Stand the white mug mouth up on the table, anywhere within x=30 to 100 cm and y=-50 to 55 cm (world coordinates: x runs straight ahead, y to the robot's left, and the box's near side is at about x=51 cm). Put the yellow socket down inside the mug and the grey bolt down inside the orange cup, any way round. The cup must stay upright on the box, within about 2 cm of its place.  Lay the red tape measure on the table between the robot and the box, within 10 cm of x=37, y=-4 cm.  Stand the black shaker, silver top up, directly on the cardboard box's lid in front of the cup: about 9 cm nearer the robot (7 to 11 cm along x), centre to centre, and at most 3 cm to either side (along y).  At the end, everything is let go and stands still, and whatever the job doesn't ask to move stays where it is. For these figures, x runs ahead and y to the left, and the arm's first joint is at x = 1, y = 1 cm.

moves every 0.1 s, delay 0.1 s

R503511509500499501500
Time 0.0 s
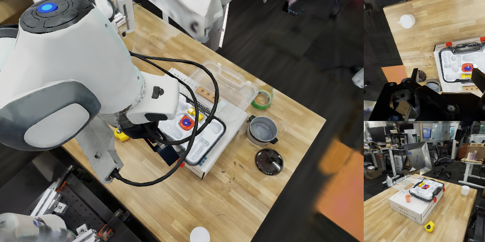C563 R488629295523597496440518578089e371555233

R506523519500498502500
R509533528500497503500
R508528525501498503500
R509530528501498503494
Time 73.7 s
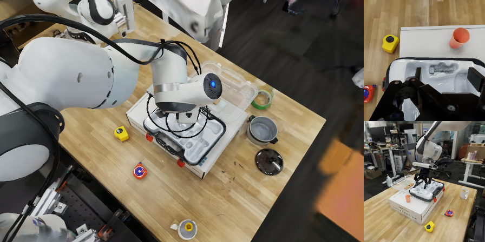C563 R483703368458584535563499578080e432576289

R499499505501498503500
R499499502500498503500
R499499501500499503500
R499498500500499503500
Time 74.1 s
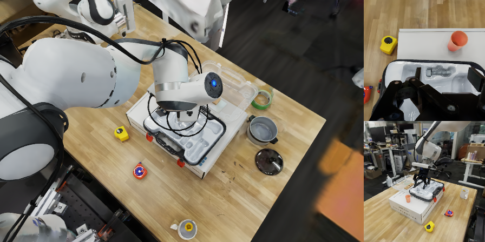C563 R483703370457583536562498579080e432577290

R499498499499499503500
hold
hold
hold
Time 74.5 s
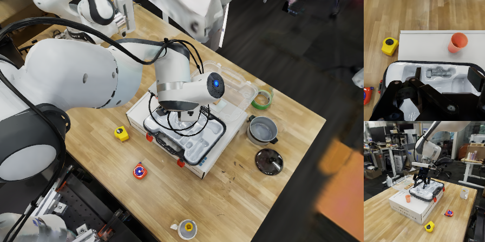C563 R482702370455582536561499579080e433578290

hold
hold
hold
hold
hold
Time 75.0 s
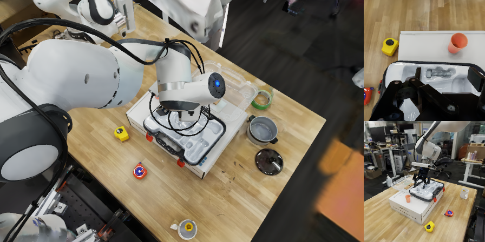C563 R482702370454581536561499579080e433578290

R497507499
R494513499
R494513500
R493516501500499499500
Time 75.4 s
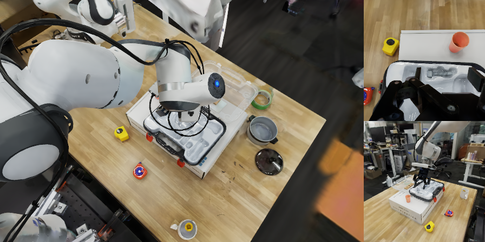C563 R482704370454582535561501579080e434579290

R494515502
R495515502
R496513503501499498500
R498513503502499497500
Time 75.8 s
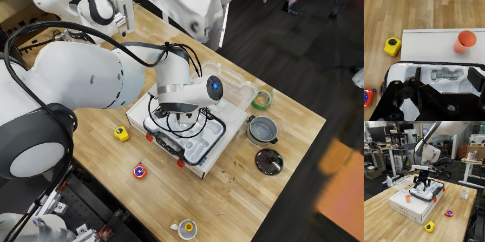C563 R480707369452581533561503579080e434580291

R500513503502499497500
R501513503502499497500
R502513504502500497500
R502510504502500497500
